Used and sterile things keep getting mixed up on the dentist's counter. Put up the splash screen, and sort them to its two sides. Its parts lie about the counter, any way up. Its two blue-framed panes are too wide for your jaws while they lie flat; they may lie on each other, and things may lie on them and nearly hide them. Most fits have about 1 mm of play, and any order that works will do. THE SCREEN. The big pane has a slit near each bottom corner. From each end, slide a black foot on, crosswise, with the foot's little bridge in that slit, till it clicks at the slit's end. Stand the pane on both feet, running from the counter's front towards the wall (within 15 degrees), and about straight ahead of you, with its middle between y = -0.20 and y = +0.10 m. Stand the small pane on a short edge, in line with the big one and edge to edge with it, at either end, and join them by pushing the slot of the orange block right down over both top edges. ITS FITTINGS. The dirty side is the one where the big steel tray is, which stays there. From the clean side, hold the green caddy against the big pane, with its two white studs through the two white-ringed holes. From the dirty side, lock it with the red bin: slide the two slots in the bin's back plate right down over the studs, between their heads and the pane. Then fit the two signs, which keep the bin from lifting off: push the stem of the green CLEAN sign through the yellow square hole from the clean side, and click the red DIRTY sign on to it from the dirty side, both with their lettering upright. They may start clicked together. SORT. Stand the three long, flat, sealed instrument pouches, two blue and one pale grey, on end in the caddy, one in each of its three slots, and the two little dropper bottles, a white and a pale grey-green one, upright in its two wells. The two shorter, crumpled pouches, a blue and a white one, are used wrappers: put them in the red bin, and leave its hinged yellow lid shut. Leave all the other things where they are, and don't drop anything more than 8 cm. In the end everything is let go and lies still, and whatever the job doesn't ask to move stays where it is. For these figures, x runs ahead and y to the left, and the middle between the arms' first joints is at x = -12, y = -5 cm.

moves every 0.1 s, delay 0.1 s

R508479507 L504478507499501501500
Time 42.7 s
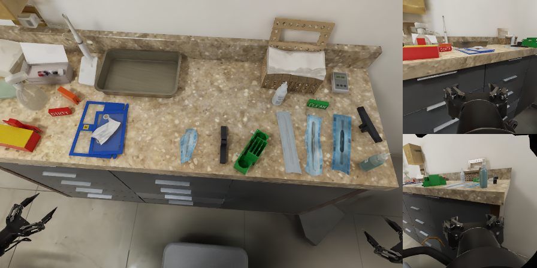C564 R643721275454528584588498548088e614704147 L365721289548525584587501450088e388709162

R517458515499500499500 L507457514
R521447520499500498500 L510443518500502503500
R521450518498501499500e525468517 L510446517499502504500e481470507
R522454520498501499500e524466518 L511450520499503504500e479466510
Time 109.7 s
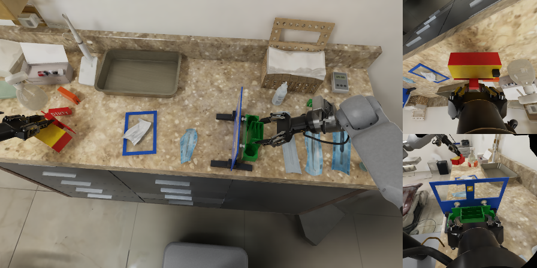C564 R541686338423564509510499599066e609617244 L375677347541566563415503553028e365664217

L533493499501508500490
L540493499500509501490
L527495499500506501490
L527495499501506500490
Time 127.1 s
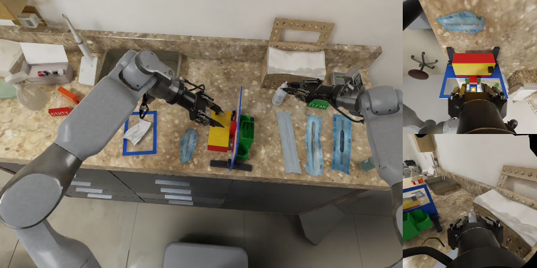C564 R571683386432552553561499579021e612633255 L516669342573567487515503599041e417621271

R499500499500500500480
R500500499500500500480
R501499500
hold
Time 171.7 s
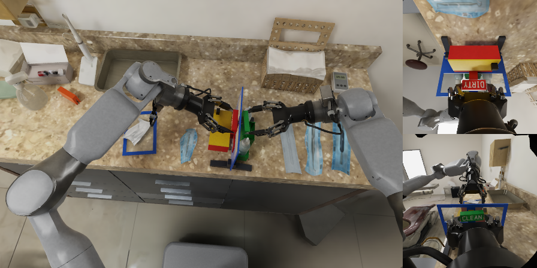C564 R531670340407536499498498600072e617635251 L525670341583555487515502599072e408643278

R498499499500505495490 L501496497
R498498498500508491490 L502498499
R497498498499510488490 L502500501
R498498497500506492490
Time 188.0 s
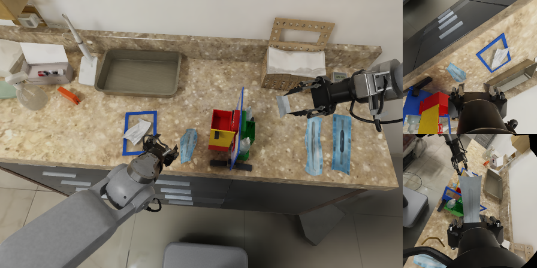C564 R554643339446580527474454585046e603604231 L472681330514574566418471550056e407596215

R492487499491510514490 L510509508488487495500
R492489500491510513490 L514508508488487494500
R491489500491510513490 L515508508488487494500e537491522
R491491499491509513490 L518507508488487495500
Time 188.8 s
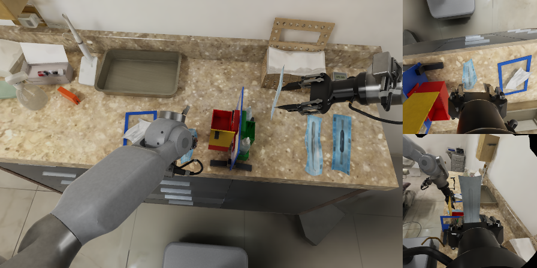C564 R546635339425561525515478596046e608608231 L483690333505593537402498518058e435589234

R493501497491503512490 L508499505
R494512498492498510490 L502498501e483508509
R496522498494493508490 L502498501e479510511
R498516500496495505490 L504499500
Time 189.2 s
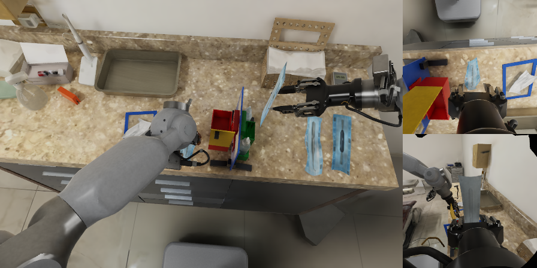C564 R542638338416550519519494598046e612613233 L487691334506595531401503512058e433592241

R498510502498497503490e506513511 L502499501
R495508501500495502490e504513512 L499498501e484509509
R494513500499495502490 L499498501e480511511
R497508501500497502490
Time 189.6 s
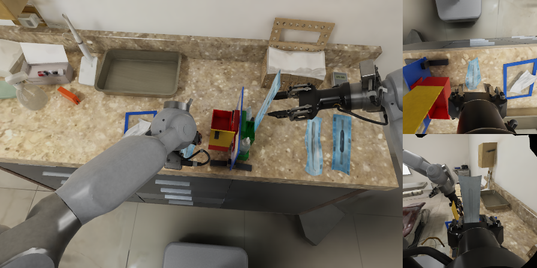C564 R541644339413547512512499599046e613617239 L487691334507595532401503512058e430594243

R495502501
R493500501
R492500500 Le485510509
R491501499 Le485510510
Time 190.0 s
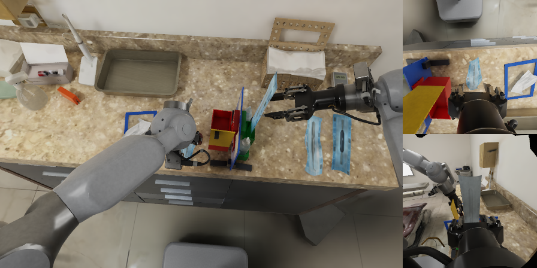C564 R539647339412546510511499599046e613619240 L487691335507595532401503512058e427595245

R492500500
R492500500e502505504
R494500500e503506503
R498499499 Le492506505
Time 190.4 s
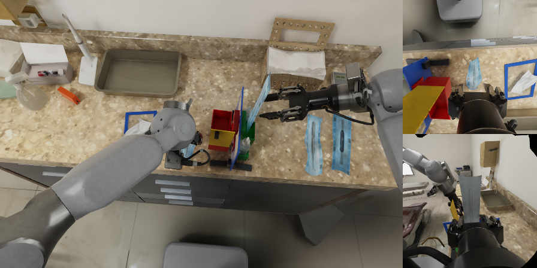C564 R536647339412547510511498599046e613619241 L488691334507595531401504512058e424597247

Le492506505
R500498500
R500498500
R500498500
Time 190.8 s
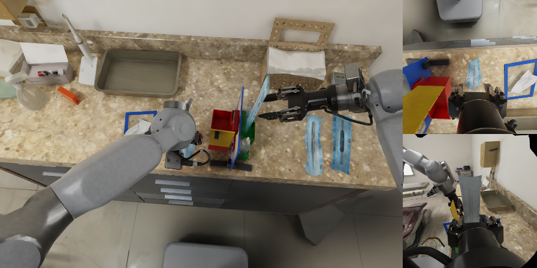C564 R535648339412546510510499599046e613620241 L487691334507595531401504512058e423598248

hold
hold
hold
hold
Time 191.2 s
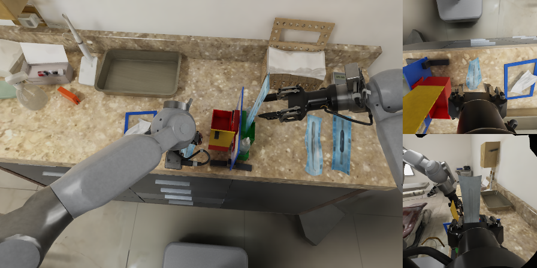C564 R535647339412546510510498599046e613620241 L487691334507595532401503512058e423599248

hold
R501501500
R501503500500500502490
R501505500
R499508499
R498507499
R499508499
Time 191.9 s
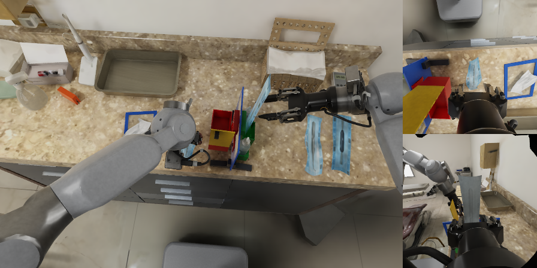C564 R536649339411545510511498599046e614621241 L487691334507595532401503512058e423599248

R500509500
R500508500
R499508499e505507501
R499508499e505508501
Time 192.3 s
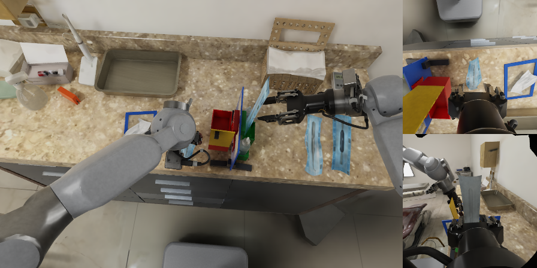C564 R536652340411545510511498599046e615622241 L487691334507595532401503512058e423599248

R498506499
R498507499
R499508499
R499507499
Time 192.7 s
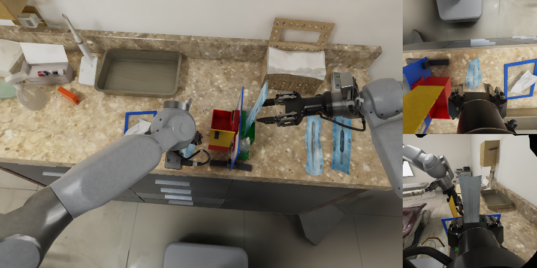C564 R535654339411545510511498599046e617624241 L487691334507595532401503512058e423599248

R499507500
R499508500
R500508499
R500508499
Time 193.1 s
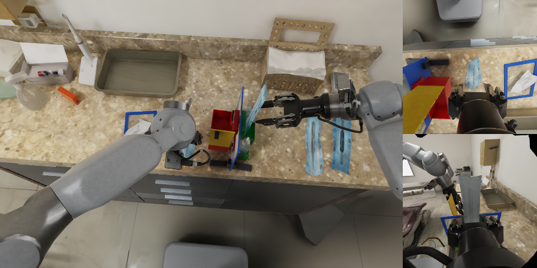C564 R535656340411544510511498599046e617625241 L487691334507595532401503512058e423599248

R499509499
R499508499
R499508499
R499508500e504507502
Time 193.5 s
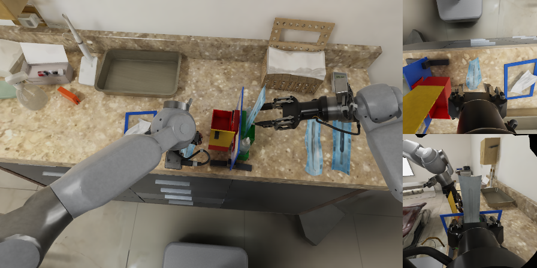C564 R535659339411545510511498599046e618626241 L487691334507595532401503512058e423599248

R499508500e504508502
R499507499
R498507499
R499507499
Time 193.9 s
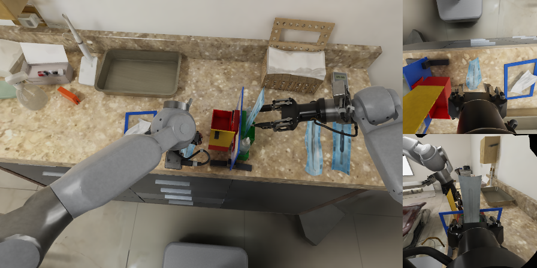C564 R535662340411545510511498599046e619628242 L487691334507595532401503512058e423599248

R499507499
R499508499
R499508499
R499508499
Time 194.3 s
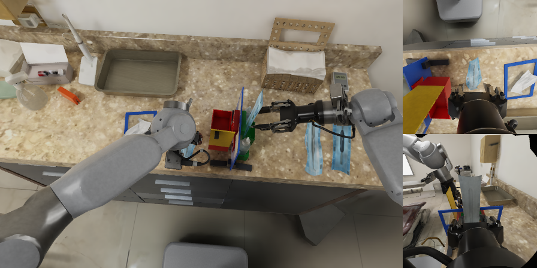C564 R535664340411545510511498599046e619629242 L487691334507595532401503512058e423599248

R499508500
R500508499
R500505499500500500514
R500502499500500500512
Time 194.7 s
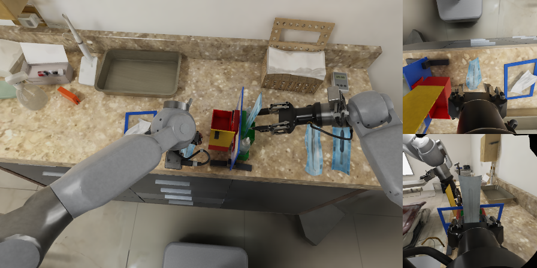C564 R535667340411545510511498599046e620629242 L487691334507595532401503512058e423599248

R499501499500499500510
hold
hold
hold
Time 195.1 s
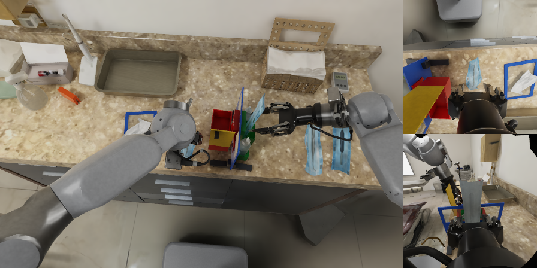C564 R535667339411544510510499599057e620630242 L487691334507595532401503512058e423599248

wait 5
R512495499 L500514506
R523489498 L500528511
R524489500 L499529508
R522494500505500497500 L499524504e493515518
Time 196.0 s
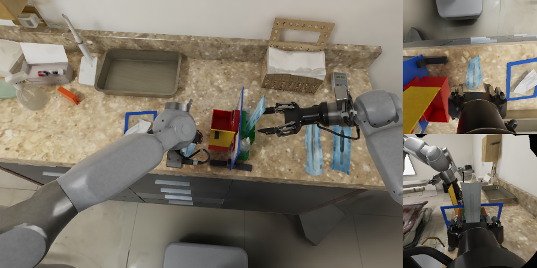C564 R538665338411545508509499600057e620629241 L488695337507594533401504512058e423600251

R521498499508498494500 L501520505e492516518
R519499499511497493500 L503517502
R516502499513496491500 L502511501
R514505499514495491500 L501504500
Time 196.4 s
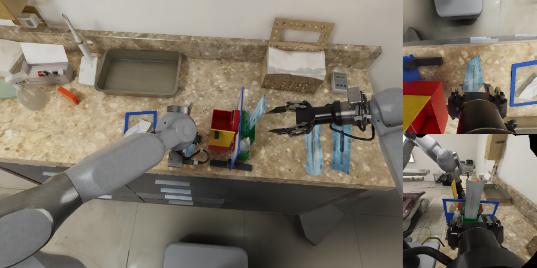C564 R547665338415552512504485599057e621629238 L487704340507595532401503512058e421606257

R511505498515494491500 L501502499
R513507498514494490500 L501500499500500500495
R512506497513494490500 L501500499500500500495
R513507497512494489500 L501500499500500500460e496504503
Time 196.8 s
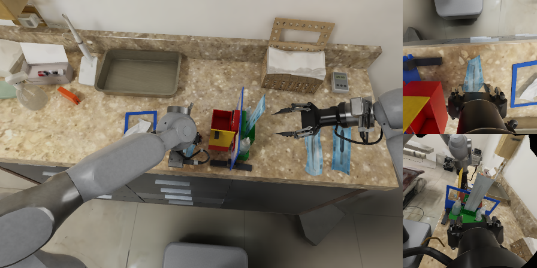C564 R552667337422560516494467594057e622627235 L487704340507595532401503512057e421606258

R514509497511493488500 L501500499500500500460e496504503
R515508497510493488500 L501501499500500500460
R516509497509493487500 L500501500500500500460
R516509497508492486500 L500501500500500500460
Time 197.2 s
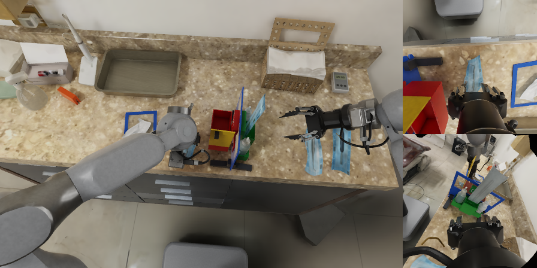C564 R559672336433572520475454585057e622625232 L488704340507594532401503512044e420607258

R516510497506492485500
R517510497506492485505 L499490500
R518510498507492485505 L499478500
R517510497506492485500e495490494 L502466507501500498490e492502498
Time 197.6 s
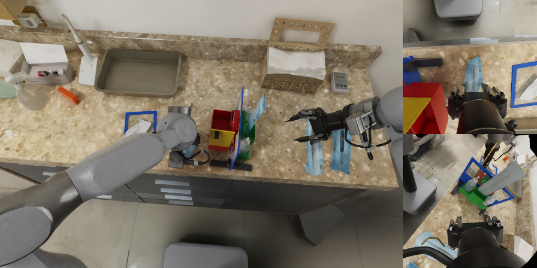C564 R567677335448583520455453576059e621622231 L487703339507595531401503512044e420607258

R515510496506492486500e496490493 L503461513501500497490e490506501
R509506498504495491500 L503473510500500497490
R508506497504496492500 L503474511500500497490
R512508498506494489500 L502469511500500496490
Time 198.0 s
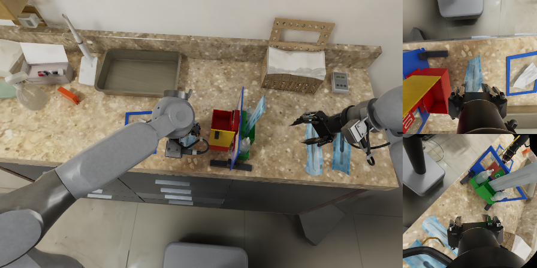C564 R574680335462590523441457568061e619619229 L488691342509595531401505513044e418607258

R509506497505494492500 L502469513501499496490e494507504
R511508497506494491500 L504468512501499496490e494509508
R515510497508493488500 L509468512499500494490
R507506496505495493500 L506477510500500496490
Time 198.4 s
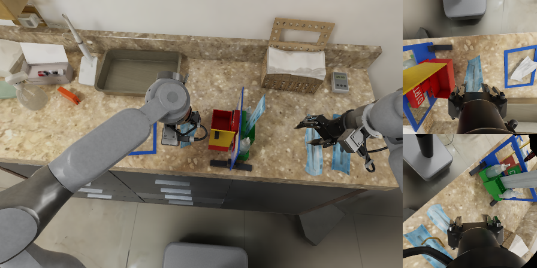C564 R580683334474592529429462559061e620619226 L489679346513594530401510513044e417609259

R507506496505495492505 L513484507500500495490
R514509497507493488505 L519486505499500495490
R514511495508491487500e515516488 L527489504499500494490
R515511495508491487500e517520489 L531495502499500494490
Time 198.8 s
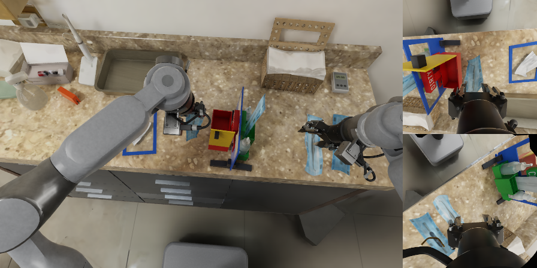C564 R586686334487592536418469549065e623621222 L495673348519594529402516512044e417613264

R513511496507490487500 L534500499499500494490
R512511496506490487500 L533501499499500494490
R506507496503494493500 L521501499500500496490
R505506496502495494500 L517501500500500497490e502509509
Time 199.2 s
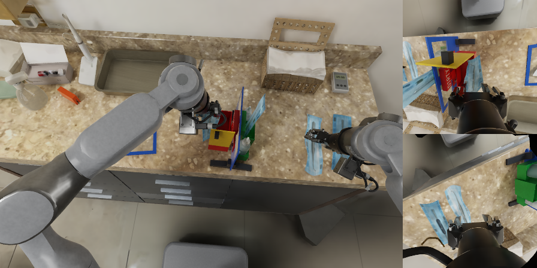C564 R593691333499590543408482536065e628627218 L507673348527592528404524512044e422614267

R509505498503494492500 L518501500500500497490e503510511
R507506498502494494500 L519501499499500496490
R505504498502495495500 L515500500499500497490
R502503499501497497500 L509499501
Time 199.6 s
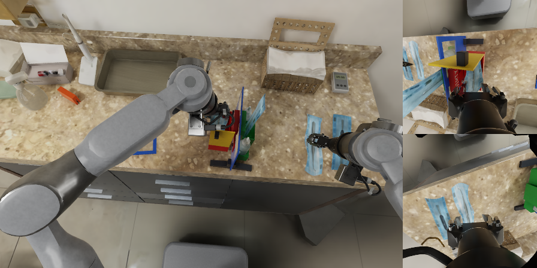C564 R597693332505589546405491528065e630629216 L514674347530591527405528512044e423616270

R502504498501497497500 L504499501
R505504499501497496500 L501498501
R504505498501496496500
R505504498501496495500
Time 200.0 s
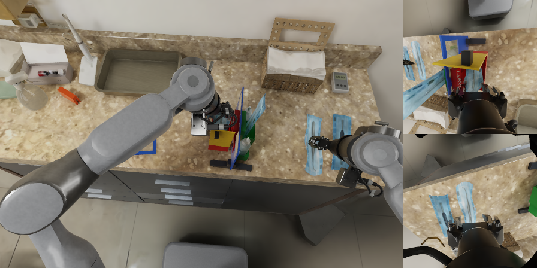C564 R599694332508588548403496524065e631631215 L515674347531591527405529512044e424616271

R504505498501496496500 Le497504502
R504505498501496496500 Le497505503
R503503498501498498500
Re501502499
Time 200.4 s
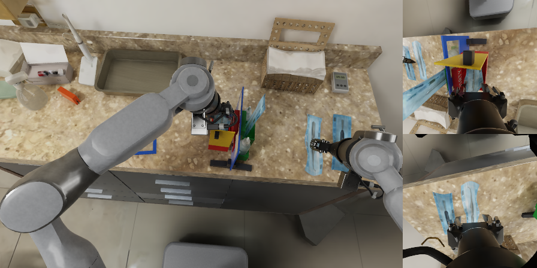C564 R601695332511586549402501519065e631631213 L516674347531591527405529512044e424617271

Re502505501
hold
hold
hold
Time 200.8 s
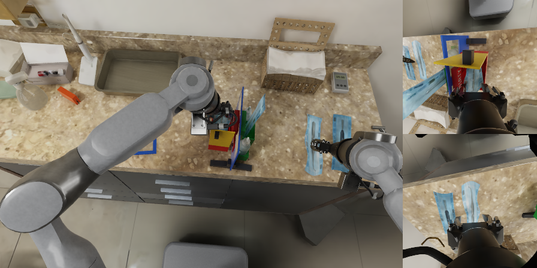C564 R601695332511586550402502519065e631631213 L516674347531591527405529512044e424617271

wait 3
R500503501 L500502498
R500506502 L500505496
R500506502 L501505496
R500505503e496492501 L501506496
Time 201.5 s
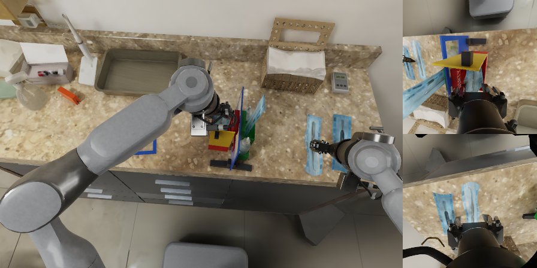C564 R601697332511586550402502519065e631631213 L515674347531591527405529511044e423618271

R500505503e495490501 L500506496
R502504502 L500506496500501499490
R502504503 L501507498
R501506504 L501508498
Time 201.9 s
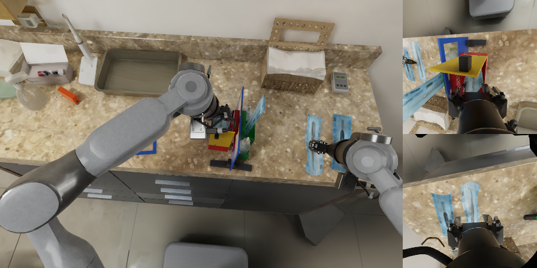C564 R601699333511586550402501519065e630629214 L515676346532591527405530512044e422618271

R501505503 L501507498
R501504503e493489502 L500507498
R501504504e492487502 L500507499
R503503503 L501507499e498507505
